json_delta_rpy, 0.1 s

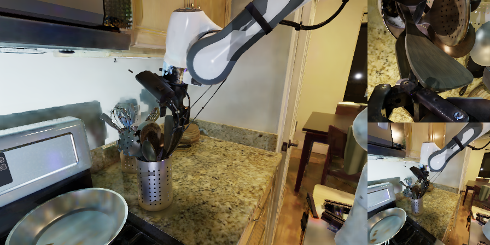R 564 79 262, 32 -17 -93, 90 -25 36, 88. Camera 146 574 466, 56 -77 -29, -81 -59 1

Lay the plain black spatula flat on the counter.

{"arm": {"position": {"x": -3.6, "y": 1.9, "z": 6.3}, "rotation": {"roll": 0.2, "pitch": 0.4, "yaw": -0.1}}}
